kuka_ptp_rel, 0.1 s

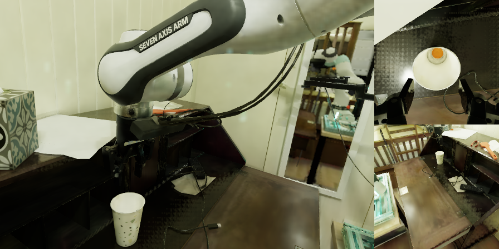R joints 68 43 -63 -104 45 122 -2, 628 157 185, 4 1 -100, -18 -98 -2, 60. Camera 282 568 495, 41 -86 -28, -88 -46 10

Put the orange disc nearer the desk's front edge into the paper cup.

PTP_REL {A1 0.08, A2 -0.39, A3 -0.28, A4 0.34, A5 -0.52, A6 -0.59, A7 0.24}
GRIP(87.9)
